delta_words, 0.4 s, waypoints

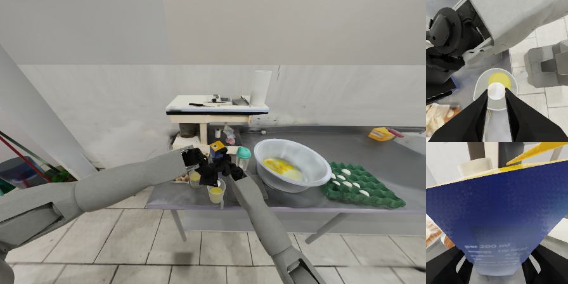R 30 545 598, -45 20 87, 89 0 46, 66. L 15 501 365, 45 89 8, -13 16 -98, 31. Base. Camera 644, 0 57 82, 100 0 0

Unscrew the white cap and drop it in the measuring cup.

R right 1 down 1 near 1 tipright 1 close 41 L right 2 down 2 away 4 tipaway 1 close 11 B500500500
